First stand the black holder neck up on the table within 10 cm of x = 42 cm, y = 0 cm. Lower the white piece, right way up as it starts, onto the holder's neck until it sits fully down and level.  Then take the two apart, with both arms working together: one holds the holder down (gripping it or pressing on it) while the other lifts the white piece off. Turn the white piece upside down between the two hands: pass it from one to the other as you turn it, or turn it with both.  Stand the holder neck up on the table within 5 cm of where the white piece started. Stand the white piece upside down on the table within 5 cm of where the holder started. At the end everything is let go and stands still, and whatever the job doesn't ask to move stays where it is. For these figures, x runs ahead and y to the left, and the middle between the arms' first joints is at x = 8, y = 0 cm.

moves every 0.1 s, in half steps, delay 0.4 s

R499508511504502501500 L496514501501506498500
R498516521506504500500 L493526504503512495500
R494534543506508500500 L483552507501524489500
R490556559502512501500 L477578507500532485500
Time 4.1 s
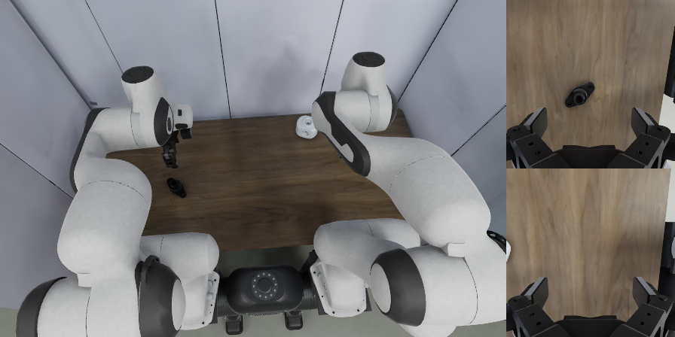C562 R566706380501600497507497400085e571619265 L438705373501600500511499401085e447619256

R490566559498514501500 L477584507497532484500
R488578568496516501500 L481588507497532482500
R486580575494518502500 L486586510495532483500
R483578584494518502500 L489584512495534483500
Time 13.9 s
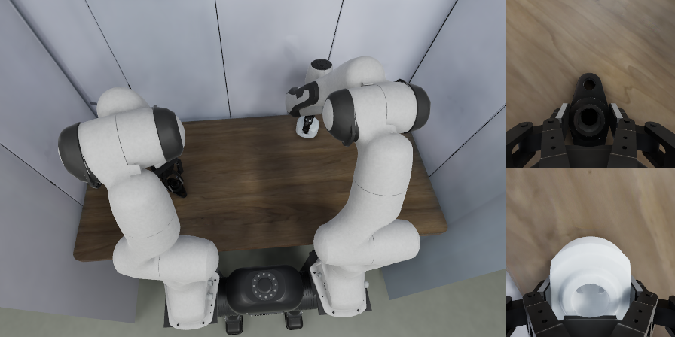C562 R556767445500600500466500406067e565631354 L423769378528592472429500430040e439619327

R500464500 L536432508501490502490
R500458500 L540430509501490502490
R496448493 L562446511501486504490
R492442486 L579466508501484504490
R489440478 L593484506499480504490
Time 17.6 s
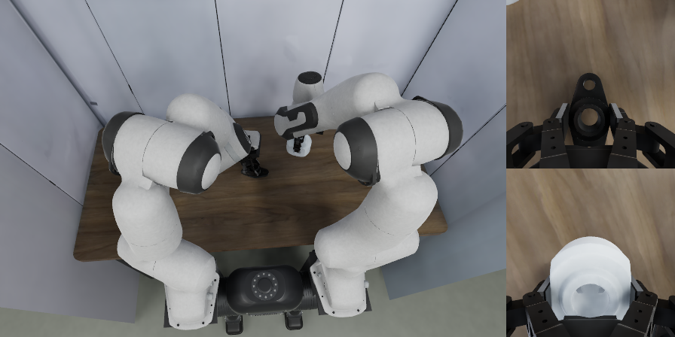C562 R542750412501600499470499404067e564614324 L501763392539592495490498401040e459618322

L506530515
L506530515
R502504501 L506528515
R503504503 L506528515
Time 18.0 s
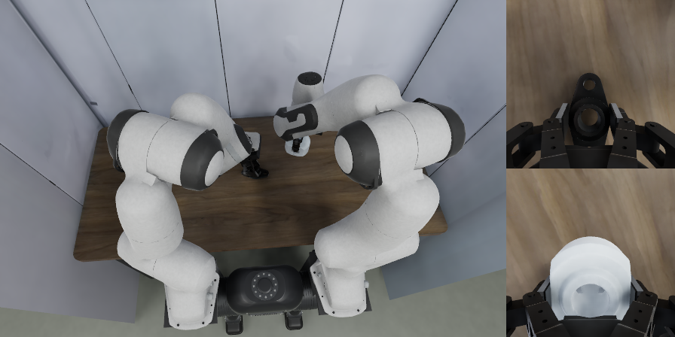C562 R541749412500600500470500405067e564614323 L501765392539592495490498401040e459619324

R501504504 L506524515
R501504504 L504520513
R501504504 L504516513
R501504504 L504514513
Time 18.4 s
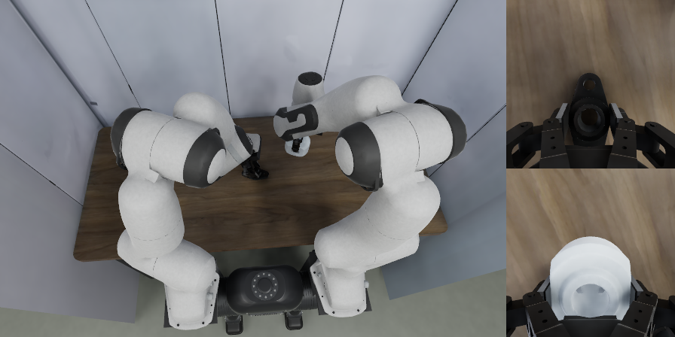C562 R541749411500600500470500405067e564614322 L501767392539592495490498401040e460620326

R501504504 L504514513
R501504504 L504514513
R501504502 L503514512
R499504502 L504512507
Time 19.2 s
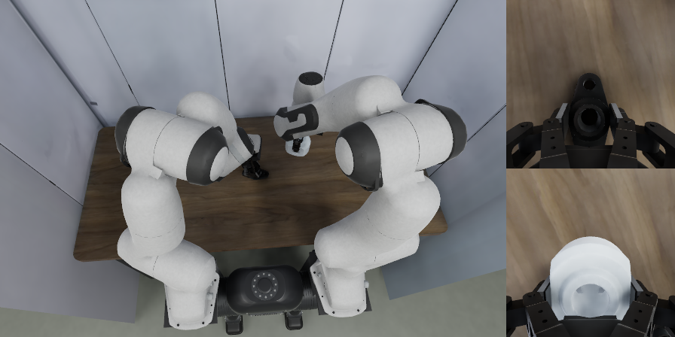C562 R541749412500600500469500405067e564614322 L501769393539592496490500401040e461621327

R499500504 L499502496
R499500504 L499502496
R500498506 L499502496
R499498504 L497502497
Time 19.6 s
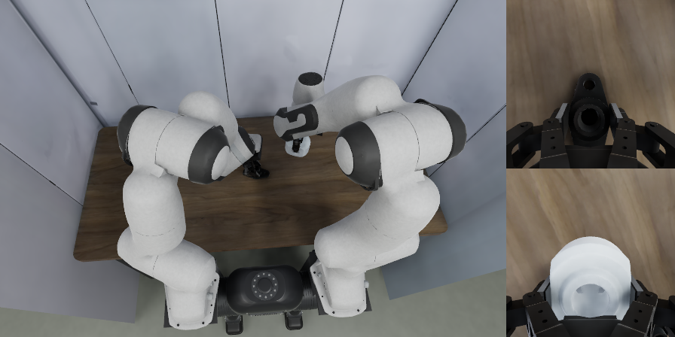C562 R541749411500600500469500405067e564614322 L502769394539592496490500401040e462621328

L497502497
L497502497
L497502497
L497502497
L497502497
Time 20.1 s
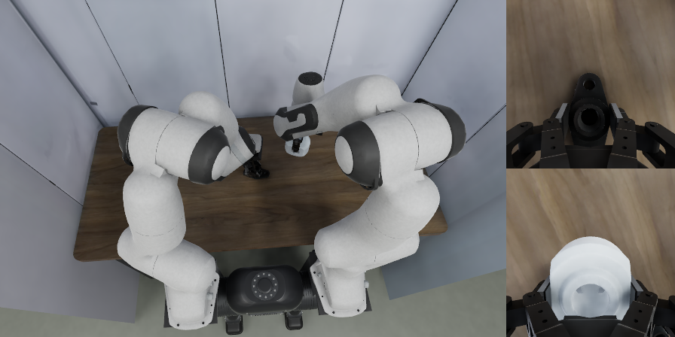C562 R541749412500600500469500405067e564614323 L502769394539592496490500401040e462621328

L497502497498500501540
L497502497498500501540
L497502497498500501540
L497500497500500500539
L501494502500500500526
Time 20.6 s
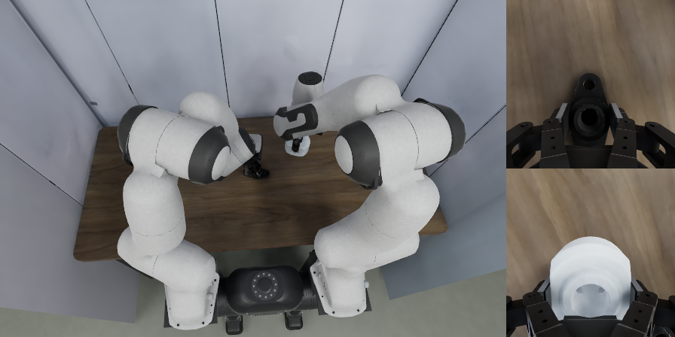C562 R541749412500600500469500405067e564614323 L502769394539592496490500401043e462622329

L504488505502500499514
L504486505
L504486505
L504486505
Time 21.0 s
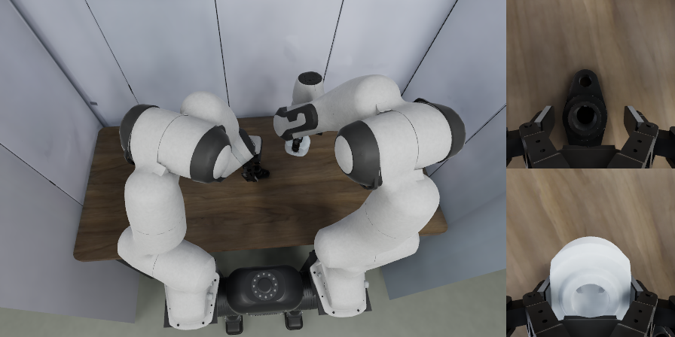C562 R541749412500600500469500405067e564614323 L501771393538592495490499401084e462622329

L504486505
L501490504
L500494500
hold
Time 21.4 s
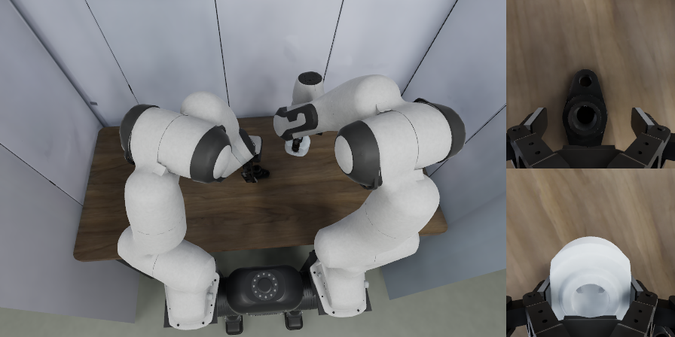C562 R541749412500600500470500405067e564614323 L501770393538592496490499401085e462622329

L499502496
R492500494 L498502494
R482500487 L498502494
R456498471 L491500496498500492500
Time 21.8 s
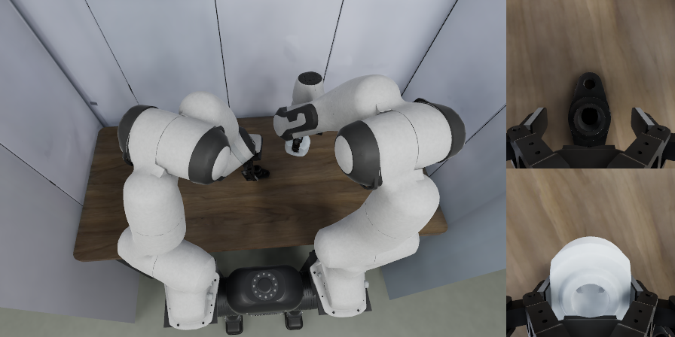C562 R541749412500600500470500405067e564614323 L502769394539592497490501401085e462621328

R435498456 L482498497498500486500
R421498444 L468498499496500472500
R414496433 L455496503497500459500
R438494443502506501490 L460496505498500465500
R442490442504506501490 L461500509499500461500
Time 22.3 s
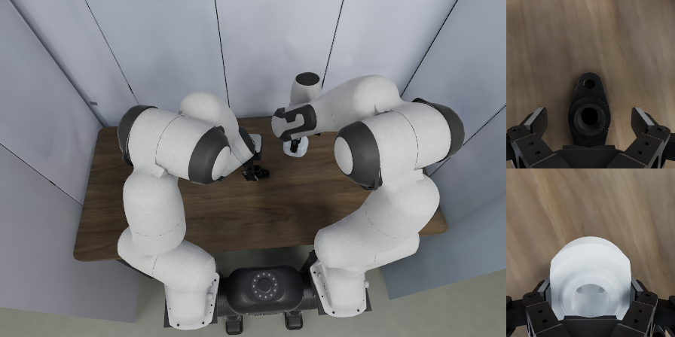C562 R537749410500600499472499404067e563614322 L502769394539592496490500401085e461621329

R448488444504508501490 L471506508499500461500
R456486450504508501490 L483510507500500465500
R456484450505508503490 L487516512502500472500
R462484455505508503490 L494518514502498479500
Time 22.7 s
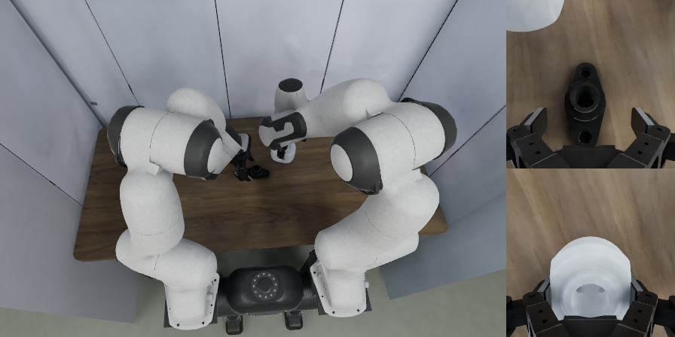C562 R524750403500600498473498404067e560614321 L495768393555583493490498401085e456622331

R467484458505508503490 L501518518503498480500
R472486462506508500490 L504516522503498482500
R477486465506508500490 L505514524504500484500
R485488469504508501490 L503514524504498486500
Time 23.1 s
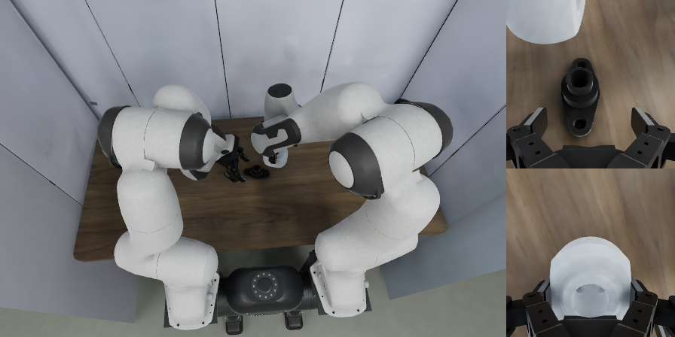C562 R517750399500600498473498404067e559614320 L491768392565576491489497401085e453622333

R489488470504508501490 L503514524505498490500
R490488472504508501490 L502512522505498490500
R489488470504508501490 L504512522506498492500
R487486470505508503490 L503512518504500493500
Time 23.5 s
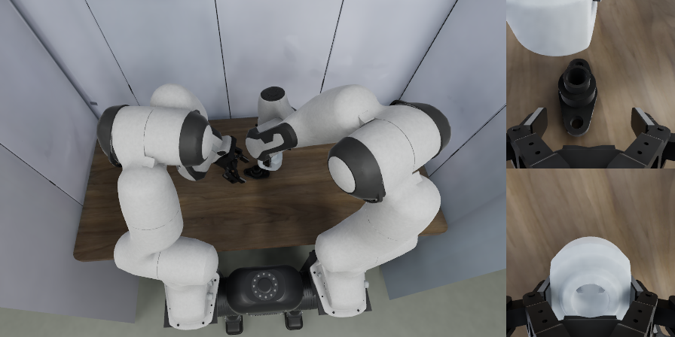C562 R513750396500600498473498404067e559613319 L491769392567573490489497401085e452623335

R492486471505508503490 L502510514
R497486476505508503490 L502506508
R500488479506508500490 L503502503
R503488480506508500490 L504496499
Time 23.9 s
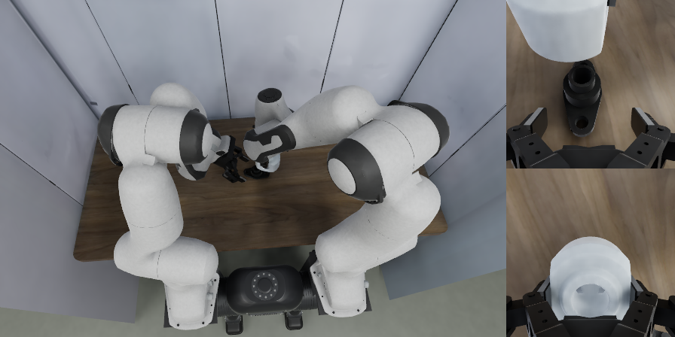C562 R511750395500600498473498404067e558613319 L491769393569572492490499401085e452624336

R503488480506508500490 L505494496
R503488480506506500490 L503494495
R503488482506506500490 L499494496
R503490489504504501490 L497494497
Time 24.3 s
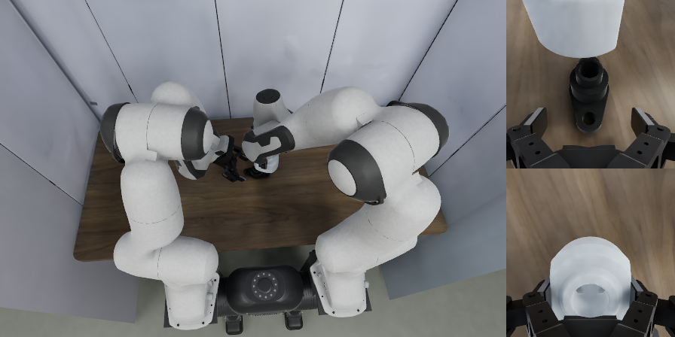C562 R510750394500600498473498404067e558613318 L491771395570571492489499401085e451626339

R503494495 L497494497
L497494497
R502502506 L499494496
R500504506 L499494496
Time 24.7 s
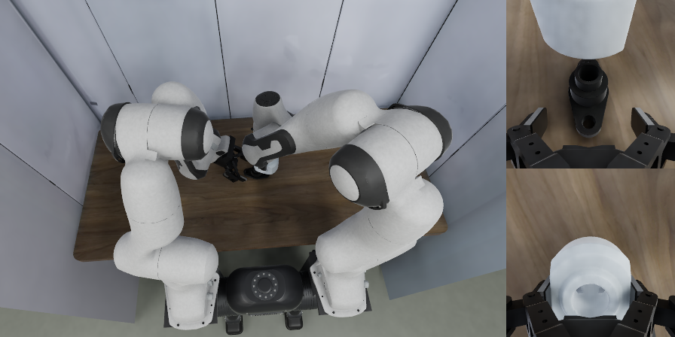C562 R510748392500600500470500405067e559613315 L492771395571570492489499401085e452626339

R497506505 L499494496
R495506504 L499496496
R494506502 L498498494
R494506502 L498500494
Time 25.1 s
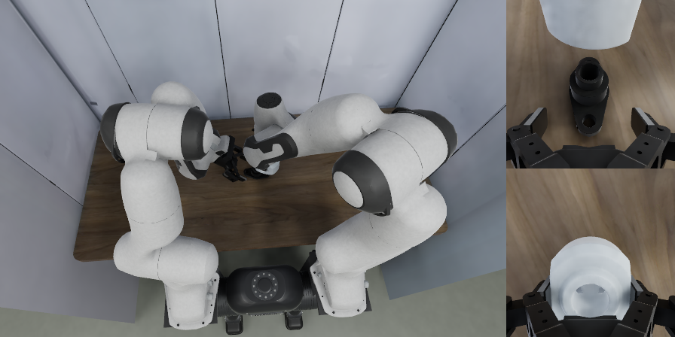C562 R511748392500600501469501405067e559612313 L492771395571570492489500401085e451626338

R495506504 L498500494
R497506503
R497506505
R497506505
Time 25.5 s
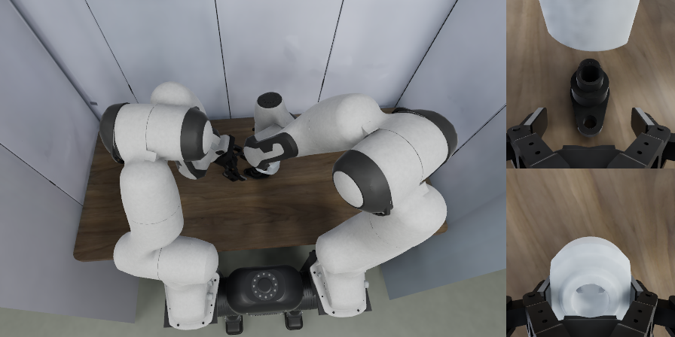C562 R511748392500600501469501405067e559612313 L492770395571570492489500401085e451625338

R497504505
R497502505
R497498505
R497498505
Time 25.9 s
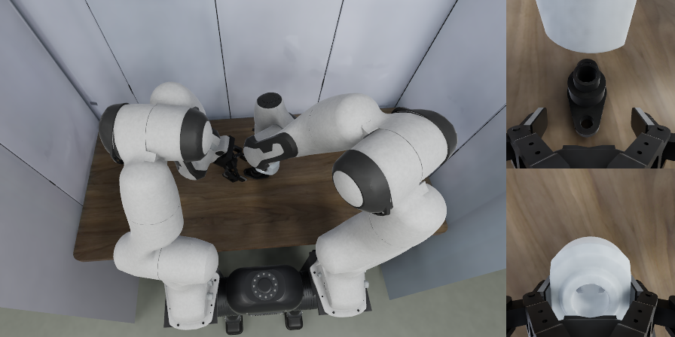C562 R511748391500600501469501405067e559612314 L492770394571570492489500401085e451625338

R499498502
hold
hold
hold
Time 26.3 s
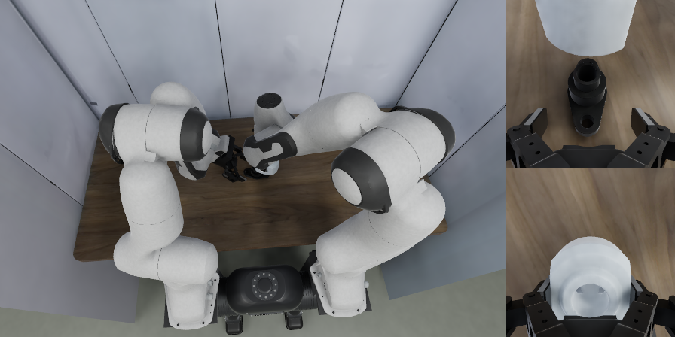C562 R511749392500600501469500405067e559612314 L492770394570571492489500401085e451625338

R494502500 L501504502
R484504503 L502506501
R470506504 L502508501500500500489
R460508505 L503510503500500500489
R457510504 L503512503500498500489
R468508503 L503512503
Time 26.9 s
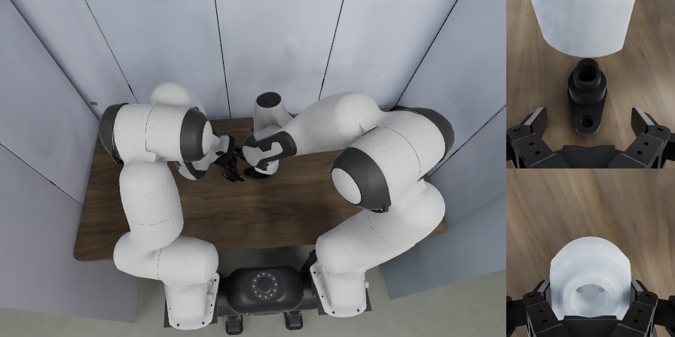C562 R510749392500600501470500405067e559613315 L492770394570571492489500401085e451625338

R473508501 L503512503500498500493
R478508502 L503514503500498500493
R478508502 L505514503500498500494
R478508502 L505516503
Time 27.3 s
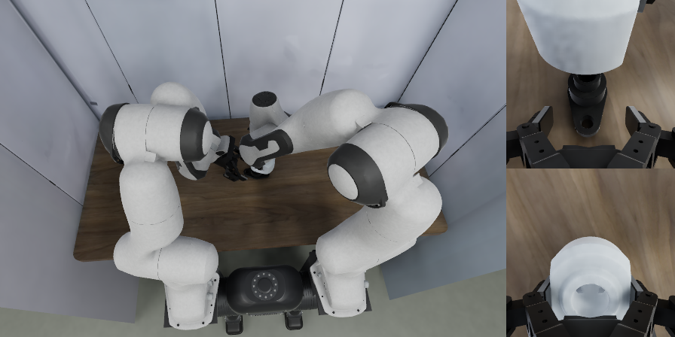C562 R505750393499600500471499404067e557613318 L492770394570571492489500401073e451625338

R482506501 L502516501
R486508502 L502516501499500498495
R490510503505502496490 L503516503499500498495
R492508502505502496490 L503514503500502500495
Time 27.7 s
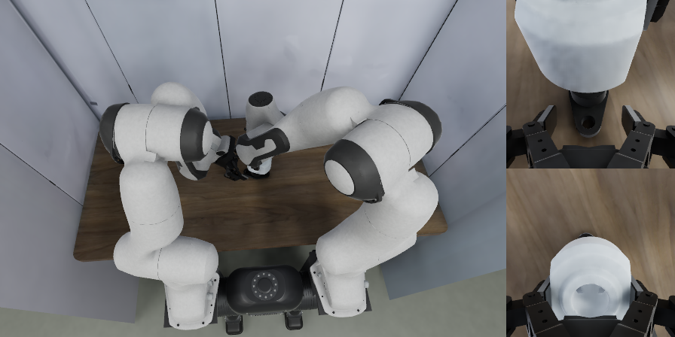C562 R503751393498600499471498404067e556614320 L492771394570571493490500400067e452625338

R494506502505502496490 L504512505
R496502501505502496490 L502510506
R497500503505502496490 L502510508
R497500503505502496490 L502510508
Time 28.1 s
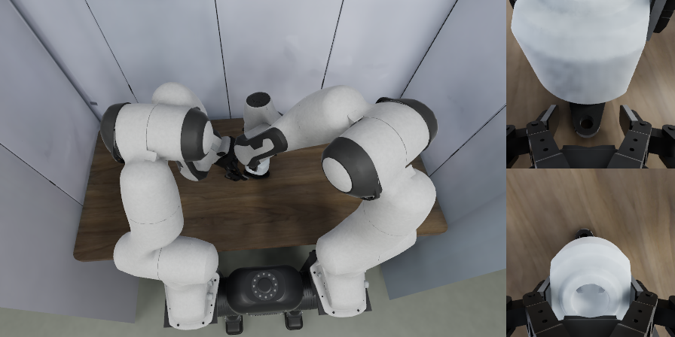C562 R502752393498600498471498404067e556615322 L492771394570571493491499400062e452626338

R497500503505502496490 L502510508
R496500501505502496490 L502510508
L502508506
L501504504
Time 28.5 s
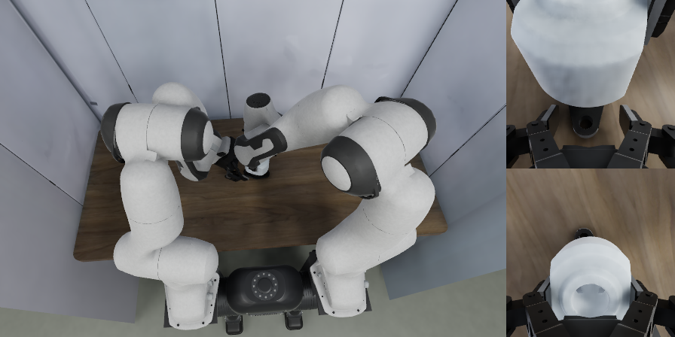C562 R501752394498600499471498404067e555615322 L492772394570571493491499400062e452626339

hold
R504500501
R504500501
R504500501
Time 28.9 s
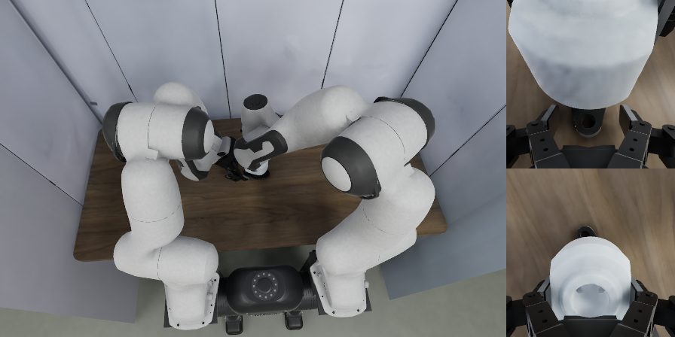C562 R500752394499600501470500405067e555615322 L493773395570571492490499401062e452627340

R504500501
R504500501
R504500501
R504500501
R506504500
R506506500
R506508498
R503510497
R503510497
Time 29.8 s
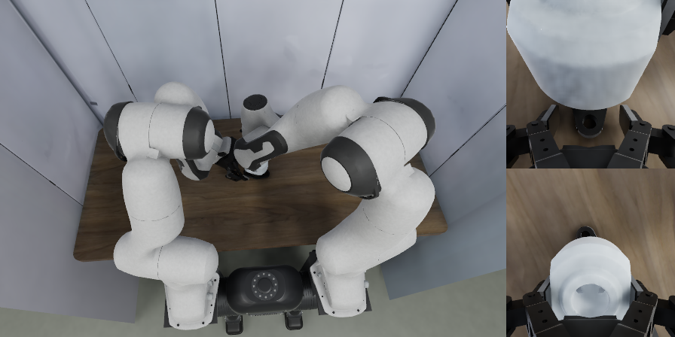C562 R501752394499600501470501405067e555615322 L493773395570571492489499401062e452627340

R503510497
R503510497
R503510497500496500490
R503510497500490500490
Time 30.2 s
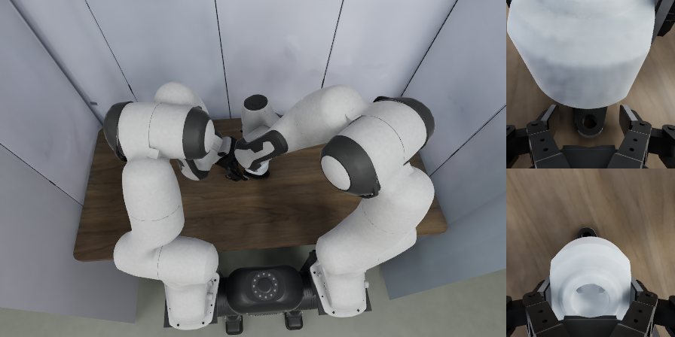C562 R501753394499600501470501405067e555615323 L493773395570571492489499401062e452627340

R503510497500484500490
R503510497500480500490
R503512497498476501490
R503512497498476501490
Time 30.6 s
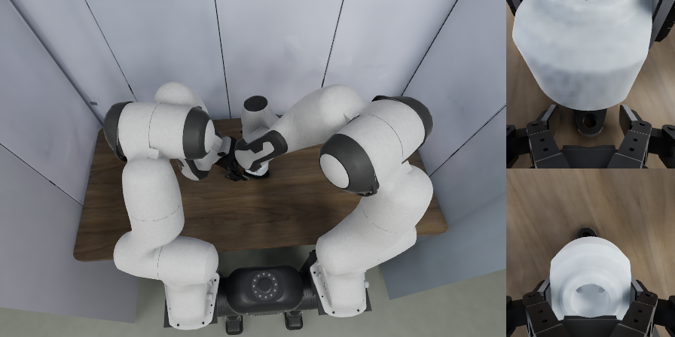C562 R501754394499600501471501404067e555615324 L493773395570571492489499401062e452627340

R503512497498476501490
R502512499500478500490
R502512499500480500490
R502508499500486500490
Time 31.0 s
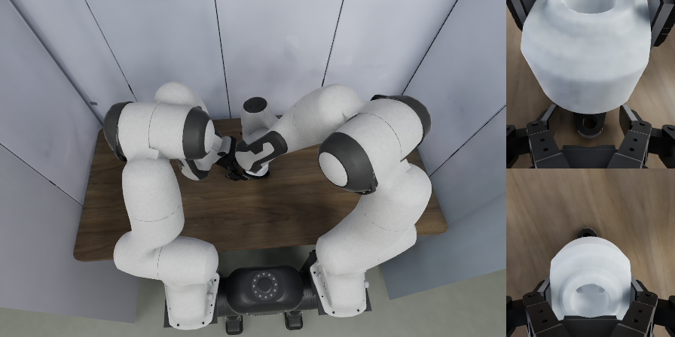C562 R501756394500600501479500402067e554616325 L493773395570571492489500401062e452627340

R502506499498490501490
R502502499499492502490
R502502499499492502490
R502502499499494502490
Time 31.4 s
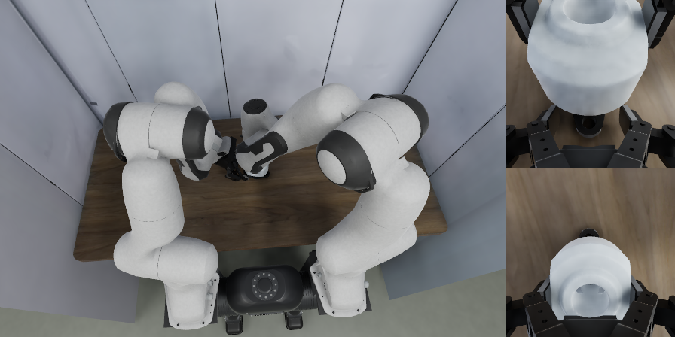C562 R501757394500600501486501401067e554616326 L493773395570571492489500401062e452627340

R501502498498494501490
R499502496
R499502496
R499502496
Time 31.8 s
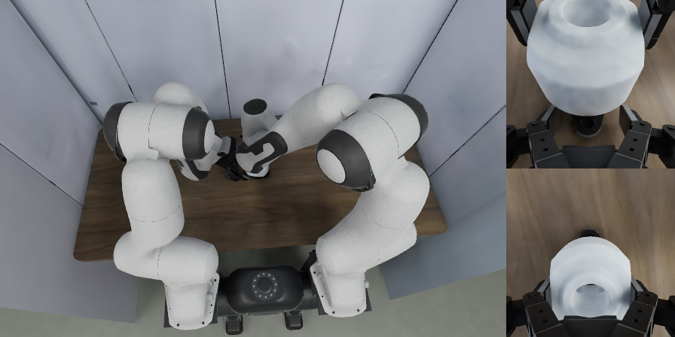C562 R501757394500600501487501401067e554616326 L493773395570571492489500401062e452627340

R499502496
R499502496
R499502496498500501514
R499502496498502501513
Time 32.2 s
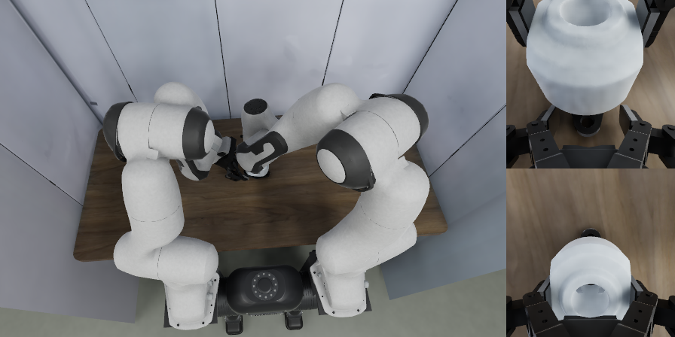C562 R501757394500600501490501401067e554616326 L493773395570571492489500401062e452627340

R499502496498502501513
R499502496498502501507
hold
hold
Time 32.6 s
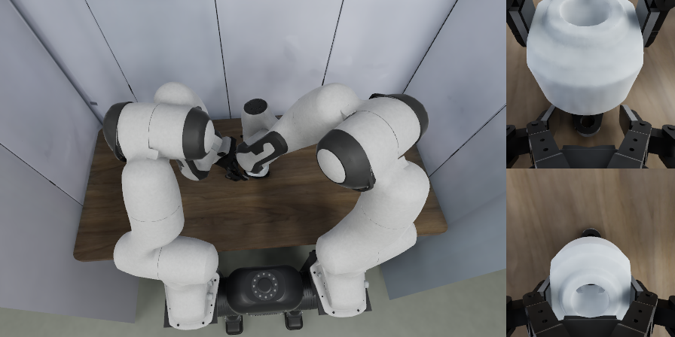C562 R501758394500600501490501401072e554616327 L493773395570571492489500401062e452627340

hold
hold
hold
hold
